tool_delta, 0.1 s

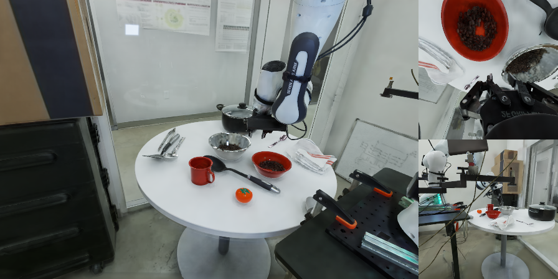R 219 378 807, 5 91 41, -99 -1 13, 44. Camera 506, 1 45 89, 100 -3 0

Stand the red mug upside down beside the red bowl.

R528524480492502481501
